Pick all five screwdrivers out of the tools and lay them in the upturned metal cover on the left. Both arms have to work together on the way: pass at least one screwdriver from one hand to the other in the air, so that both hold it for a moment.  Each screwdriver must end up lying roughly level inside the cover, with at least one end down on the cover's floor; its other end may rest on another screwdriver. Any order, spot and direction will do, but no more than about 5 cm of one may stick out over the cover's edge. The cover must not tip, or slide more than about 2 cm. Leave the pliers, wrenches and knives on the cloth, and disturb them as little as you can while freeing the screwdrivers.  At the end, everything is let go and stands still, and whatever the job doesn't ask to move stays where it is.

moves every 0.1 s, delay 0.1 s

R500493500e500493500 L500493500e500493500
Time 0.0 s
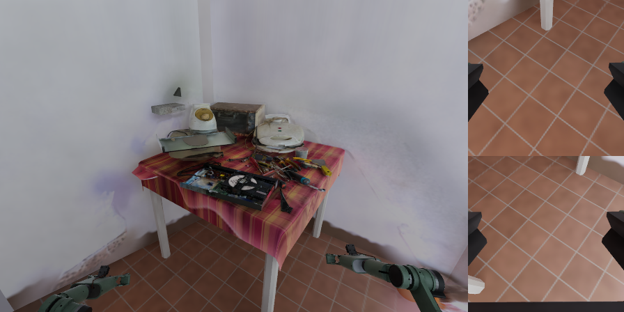C525 R604685411499565576600500501077e609644271 L383698402501565576600499500077e379646260 E500524

R496483501e498486501 L501487498e499486499
R496479501e498482501 L501484498e499482499
R498480501e499482501 L501483499e500482499
R499481501e499482500 L501483499e500483499
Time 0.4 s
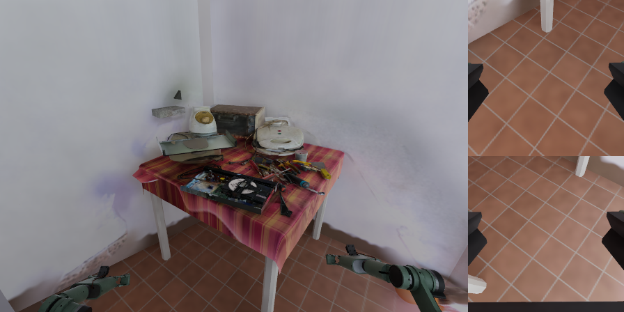C525 R606686414499565576600500501077e612646273 L385699403500565576600499500077e382648261 E500524

R499482500e500483500 L501483499e499483499
R500482500e500483500 L501483499e499482499
R500482500e500482500 L500484499e500482499
R499482500e500482500 L500483499e500482499
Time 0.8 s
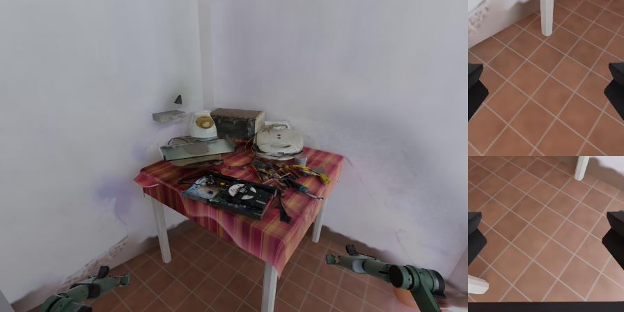C524 R603685416499565576600500501077e608645275 L382698405501565576600499500077e379646264 E500524

R500482500e499483500 L501483499e499483499
R500482500e499483500 L501483499e499483499
R499482500e500482500 L501483499e500482499
R499482500e500482500 L501483498e500482499
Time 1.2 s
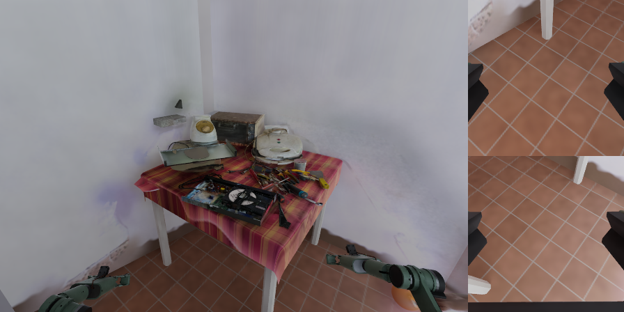C525 R607688415499565576600500502077e613648274 L386701403500565576600499501077e384649261 E500524

R500482500e500482500 L501483498e500482499
R500482500e500483500 L501484499e499483499
R499482500e500483500 L501484499e499483500
R499483500e500482500 L501483499e500482499
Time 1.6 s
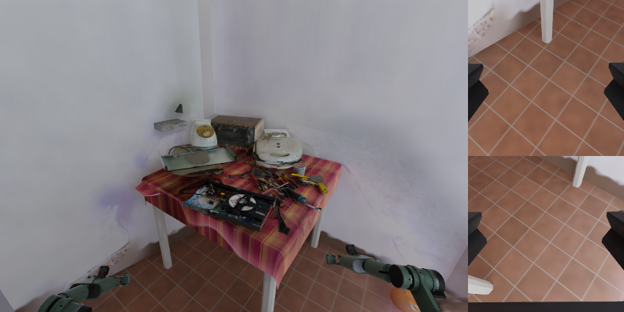C525 R604687413499565576600500501077e610647273 L383700403501565576600499500077e380649261 E500524

R500482500e499482500 L501483499e500482500
R500482500e499482500 L501483499e500482499
R500483500e500483500 L500483499e499483499
R500482500e500483500 L500483499e499483499
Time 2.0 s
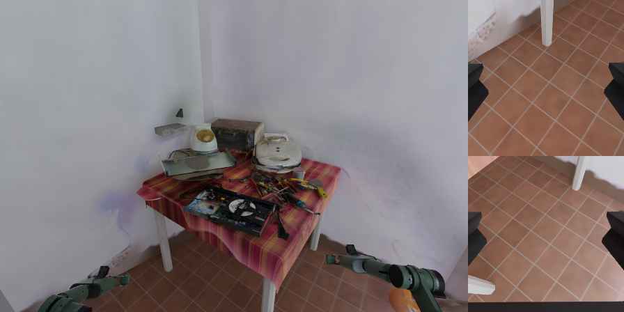C524 R606684415498565576600500502077e613643275 L385697402500565576600499501077e384645261 E500524

R499482500e500482500 L501483499e500482499
R499482500e500482500 L501483499e500482499
R500482500e500482500 L501483499e499482499
R500482500e500483500 L501484499e499483499
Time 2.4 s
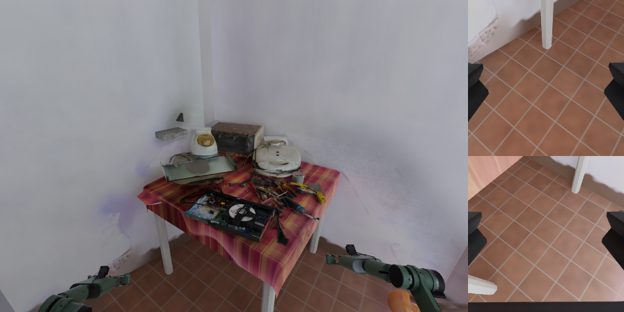C524 R605686413498565576600500502077e612646273 L384700401500565576600499501077e382648259 E500524

R500482500e500483501 L501484498e500483499
R500483500e500482500 L501483498e500482499
R500482501e499482500 L501483499e500482499
R499482501e499482501 L501483499e499482500
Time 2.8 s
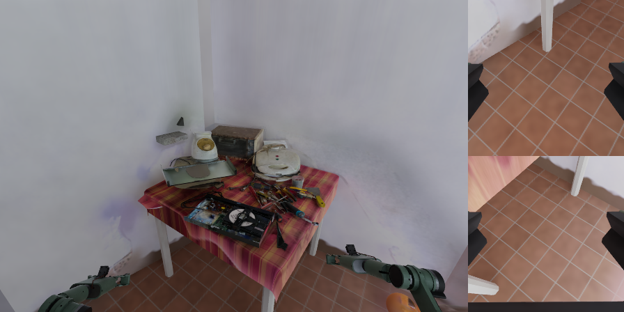C525 R606683412498565576600500502077e613643271 L385697400500565576600499501077e383645258 E500524

R499482500e500483500 L500483499e499483499
R500482500e500483500 L501483499e500483499
R500482500e500482500 L501484499e500482499
R500482500e500482500 L501483499e499482499
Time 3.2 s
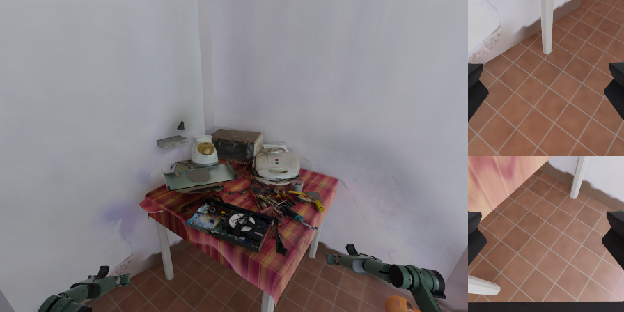C524 R607685414498565576600500502077e614645273 L386698400500565576600499502077e385647259 E500524

R500482500e500483500 L501483498e499482499
R500483500e500483500 L501483499e500483499
R500483500e500482500 L501484499e500482500
R499482500e500482500 L501484499e500482499
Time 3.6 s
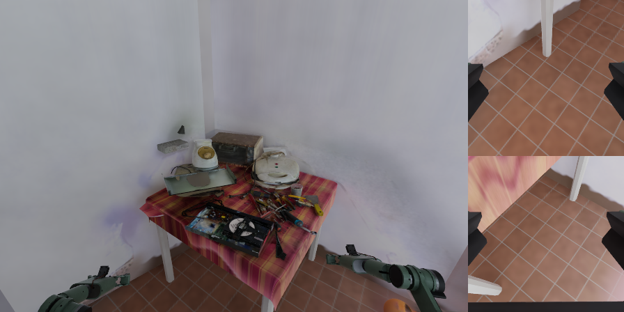C525 R605686417499565576600500501077e611645277 L384699407500565576600499500077e381647265 E500524

R499482500e499482500 L501483499e499482499
R500482500e499483500 L500483499e499483499
R500482500e500483500 L500483499e500483499
R500482500e500482500 L501483498e500482499
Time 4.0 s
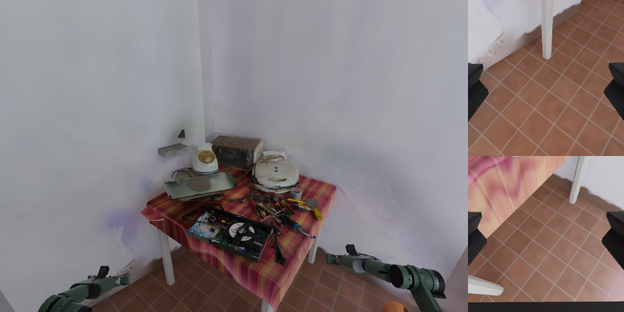C524 R609683413499565576600500502077e615643273 L388696402500565576600499501077e386645260 E500524

R500486500e500486500 L501487498e499486499
R499493500e500494500 L501494499e499493500
Re500497500 Le500497500
Re500497499 Le501497499
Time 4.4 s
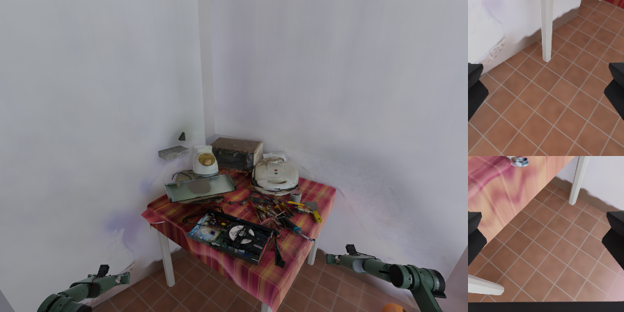C525 R605690412499565576600500501077e610650271 L384702403501565576600499500077e381652261 E500524

Re499497499 Le500497499
Re499497499 Le500497499
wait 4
R501498498 L509496497500502500500
R503497497499499500500 L517493493500504500500
R505493494498498500500 L532487487500507500500
R507489491497498499500 L545481482500509500500
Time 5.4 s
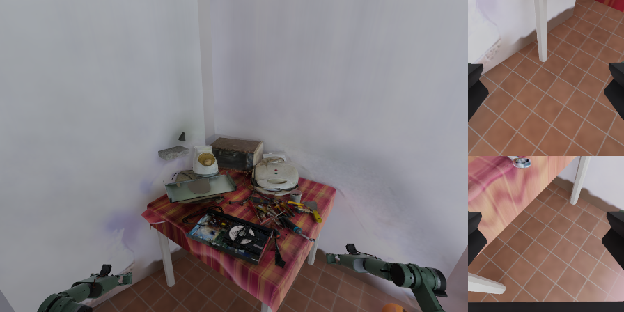C525 R605689411498566575600501502077e611650272 L390700401504565576600499495077e380652259 E500524

R511486487496498499500 L552479480500510500500e495498490
R512483485496497499500 L555478479500511500500e492498493
R514481483495497499500 L555478478500512500500
R516480482495497499500 L554478479500512500500
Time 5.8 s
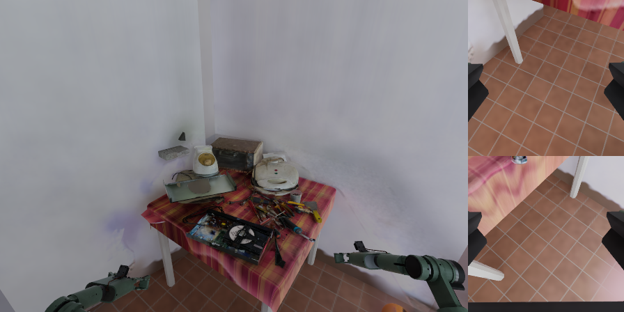C525 R609682405496571571600500506077e617649272 L413691392516565574598499479077e380652256 E500524

R516479481495496499500 L555478479500512500500
R515479481494496499500 L554477479500511500500
R516478482494496498500 L555477479500511500500e499499509
R516478481495496498500 L556477479501511500500e496498514
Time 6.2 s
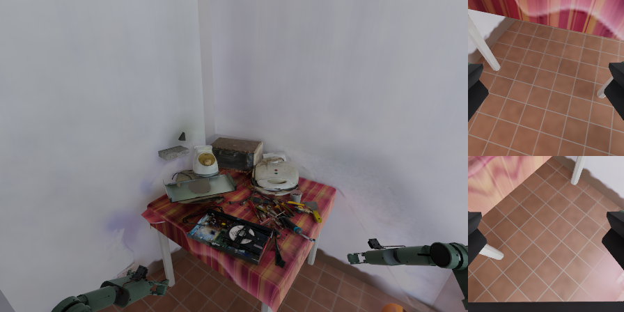C525 R616674396493577564599499512077e627646274 L436682382529565570593499463077e382652256 E500524

R516478481495496499500 L554477479501512500500
R516479481495496499500 L554476480500512500500
R515478482495496499500 L555476480500511500500
R515478482494496499500 L556476479500511500500
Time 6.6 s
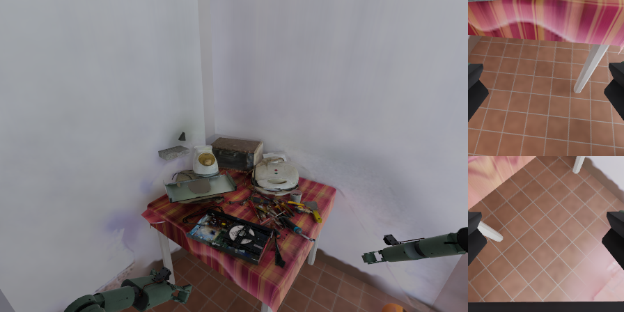C525 R622665388491582557598499518077e636642278 L459672372540565564585500447077e384651262 E500524

R516478482494497499500 L555476479500512500500e509497529
R516478482495497498500 L556476479501512499500e507495534
R515478482495496498500 L555476480501512500500
R515478481495496499500 L554475480501511500500
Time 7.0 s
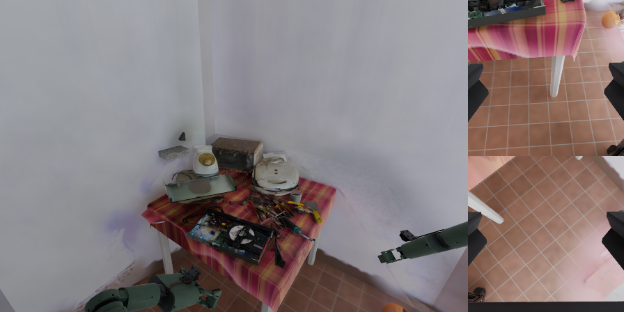C525 R629655379489587549597499523077e645636284 L484662363551565556574499433077e392650273 E500524

R516478481495496499500 L555475479501511500500
R516478481494496499500 L556476479500512500500e521486542
R514479483495497499500 L556475480500512500500e518482548
R513481485496497499500 L554475481501512500500
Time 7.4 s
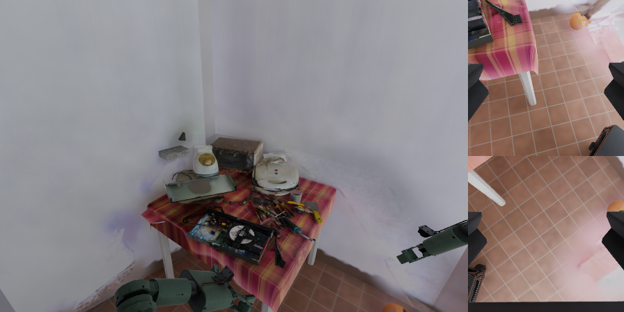C525 R635646371488590541596500529077e653629288 L508652353561564546561499421077e404646287 E500524

R511485487496497499500 L553475481501511500500
R509487490497498499500 L551477480501511500500e526477536
R506491494 L537482486500508499500e512477537
R504494496499499500500 L523488492501505500500
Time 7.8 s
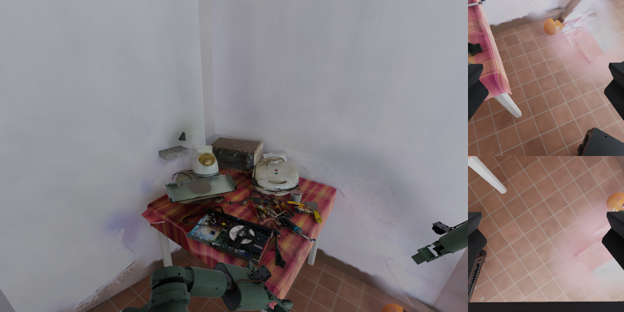C525 R639640366488592536595500533077e658624291 L530642344568564536548499412077e415639300 E500524

R502497498 L511494497
R500499499 L502499500e498495508
Le496497506
hold
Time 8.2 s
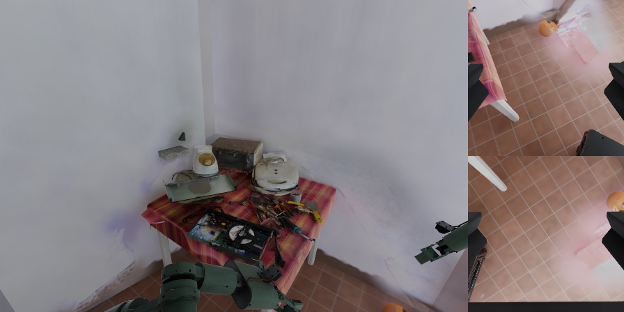C525 R639639365487593535594500534077e658622292 L534641342569564534545500411077e417635305 E500524

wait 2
B504503500
B509505501
B513508502
B516509502
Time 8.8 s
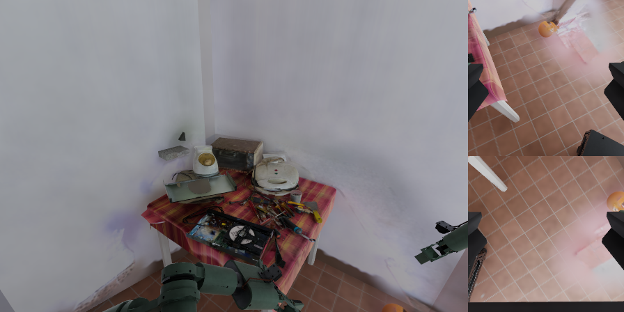C525 R639639365487593535594500534077e658622292 L534641343569564534545500411077e417635306 E500524

B517510502
B517510502
B517510503
B517510503
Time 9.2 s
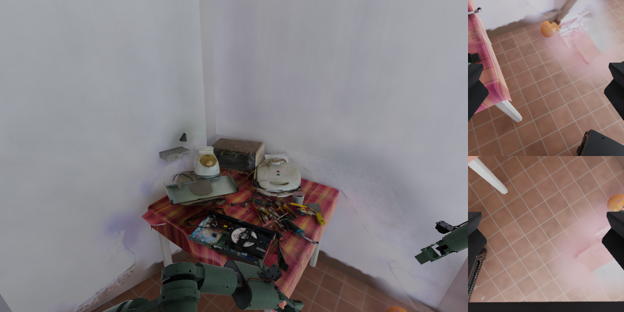C525 R639633368487593535594500534077e658616295 L534634345568564535546500411077e417629308 E500524

B517510503
B517510503
B518510503
B518510503
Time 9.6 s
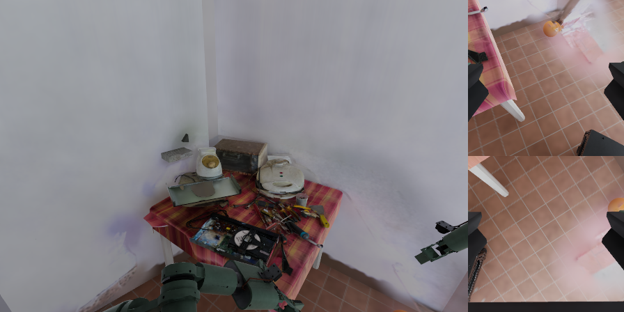C524 R640634369486593535594500535077e661618296 L536636345568564536547500412077e419630306 E500524

B518510503
B517510503
B517510503
B517510503
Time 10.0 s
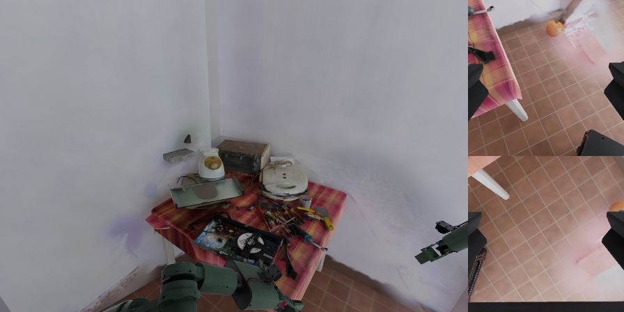C524 R640635368487593535594500534077e659619295 L535637345569564535545500411077e417631309 E500524

B517510503
B518510503
B518510503
B518511503
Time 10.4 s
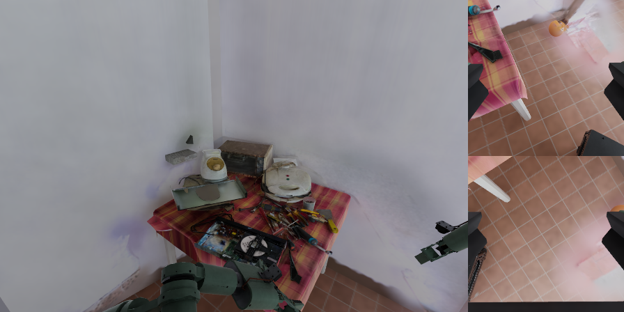C524 R642636369487593535594500535077e662620295 L537638345568564535546500411077e420632307 E500524

B517511503
B517511503
B517510503
B517510503
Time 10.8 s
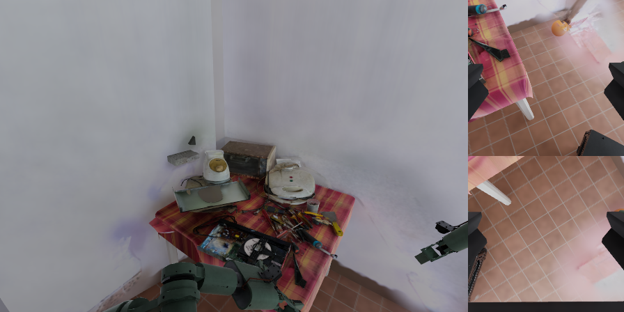C524 R639635368487593535594500535077e659619295 L534637344568564535546500411077e417632306 E500524

B518510503
B518510503
B518510503
B517510503
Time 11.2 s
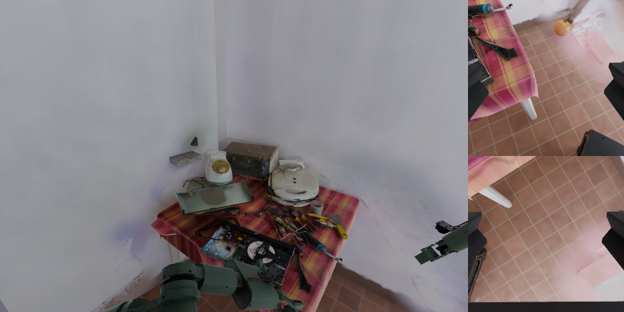C524 R642636366487593535594500534077e661620293 L537638343568564535546500411077e419632306 E500524

B517510503
B517510503
B517510503
B518510503
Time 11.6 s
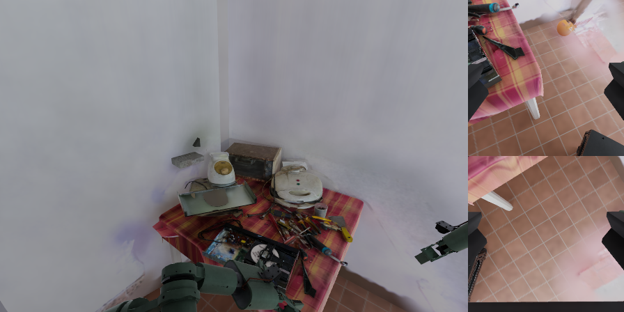C525 R637634368487593535594500535077e657618295 L532636344568564535546500411077e415630306 E500524

B518510503
B518510503
B517510503
B517510503
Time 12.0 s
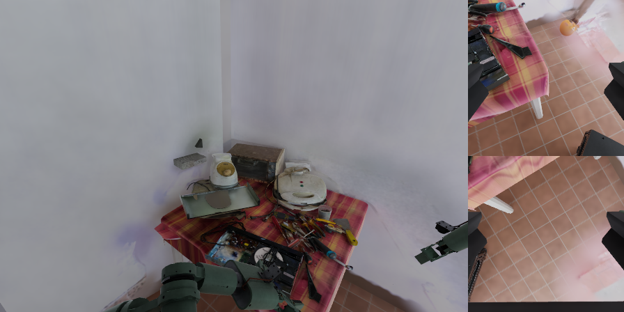C524 R640633369487593535594500534077e660617296 L535635345568564535546500411077e418630307 E500524

B517510503
B517510502
B518510502
B518510503
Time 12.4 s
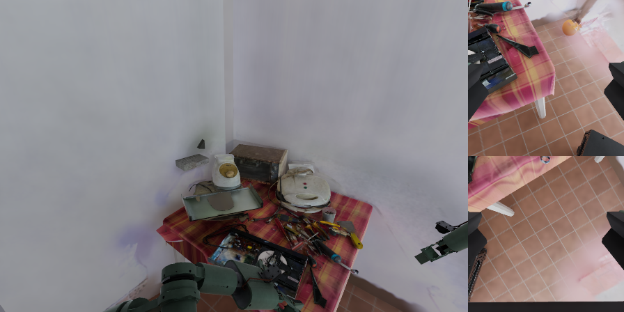C525 R641636368487593535594500535077e661620295 L537638344568564535546500411077e419632306 E500524

B518510503
B517510503
B517510503
B517510503
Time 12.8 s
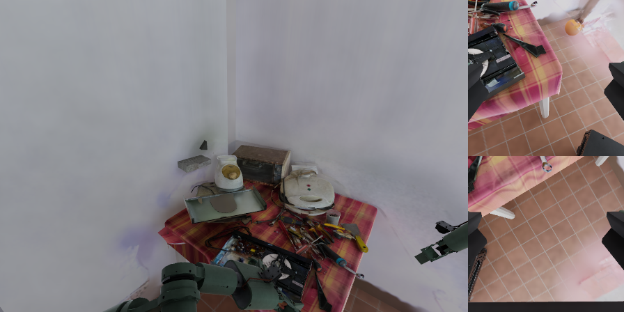C524 R640634366487593535594500534077e660618293 L535636343569564535545500411077e418630306 E500524

B517510503
B518510503
B518510503
B518510503
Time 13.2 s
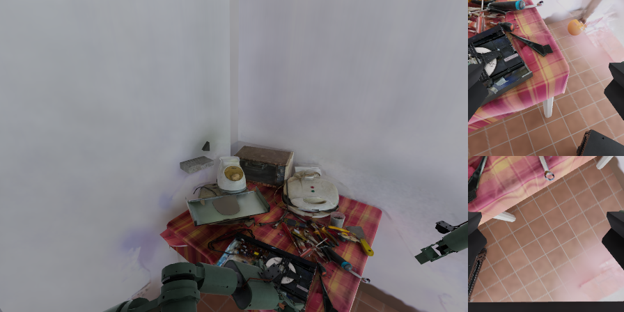C525 R638638364487593535594500534077e657622290 L533640341569564535545500411077e415634304 E500524

B517510503
B517510503
B517510503
B517510503
